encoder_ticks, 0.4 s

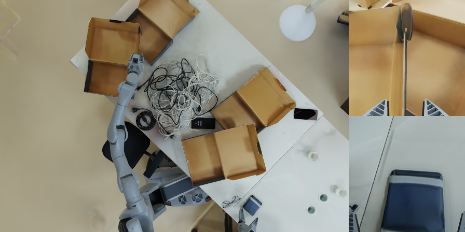R joints -59 -48 -15 -96 13 -63 50, 379 -287 72, 49 36 -79, 60 -80 0, 119. L joints 105 66 -58 -59 -61 64 22, -21 982 149, 20 65 -73, 90 -42 -12, 38. Base. Camera 112 486 2033, -1 1 -100, 95 -30 -2
1375,1507,1880,954,2195,1334,2614,119,3240,2804,1384,1380,1358,2771,2297,38,0,0,2048

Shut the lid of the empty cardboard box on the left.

1386,1508,1870,959,2192,1322,2616,119,3251,2853,1458,1465,1318,2704,2262,40,0,0,2048
